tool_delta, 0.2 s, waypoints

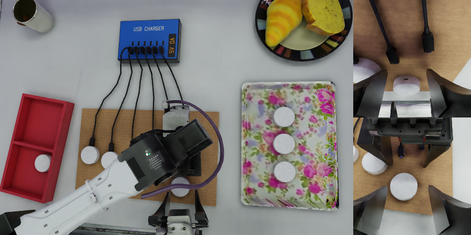R -113 652 -115, -9 36 93, 100 3 9, 66. L -121 681 -47, 0 100 5, 100 0 2, 60. Camera 705, -19 98 11, 98 19 0

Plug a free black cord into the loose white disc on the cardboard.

R503492501501501503501 L535485473499522494501
